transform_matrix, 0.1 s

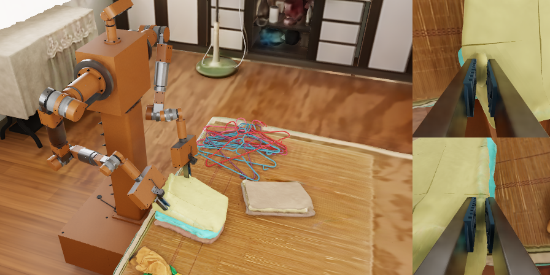R 317 -259 132, 58 12 -80, -5 -98 -18, 9. L 325 -39 132, 17 -17 -97, -9 -98 15, 9. Camera 915 -1411 1350, -28 78 -56, 94 34 0
right matrix: 0.810 -0.055 0.584 0.317 -0.150 -0.982 0.115 -0.259 0.567 -0.181 -0.803 0.132; gripper: 0.009
left matrix: 0.982 -0.090 0.166 0.325 -0.062 -0.984 -0.168 -0.039 0.178 0.155 -0.972 0.132; gripper: 0.009

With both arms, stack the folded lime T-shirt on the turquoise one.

right matrix: 0.810 -0.055 0.584 0.316 -0.150 -0.982 0.115 -0.258 0.567 -0.181 -0.803 0.131; gripper: 0.011
left matrix: 0.982 -0.090 0.166 0.326 -0.062 -0.984 -0.168 -0.039 0.178 0.155 -0.972 0.132; gripper: 0.011
